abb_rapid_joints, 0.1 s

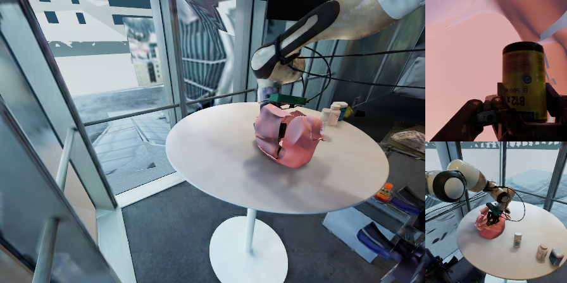R joints 7 62 -9 -65 24 96 1, 629 103 27, -45 29 -84, 20 95 23, 48. Camera 270 570 382, 74 -44 -51, -52 -85 -4
MoveAbsJ [7.3,62.1,-8.5,-64.6,24.2,96.0,1.3], vmax, fine, tool0;
g_MoveTo 47.5;

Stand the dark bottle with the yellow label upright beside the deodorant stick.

MoveAbsJ [8.1,57.4,-9.2,-72.2,24.4,101.0,0.6], vmax, fine, tool0;
g_MoveTo 7.0;
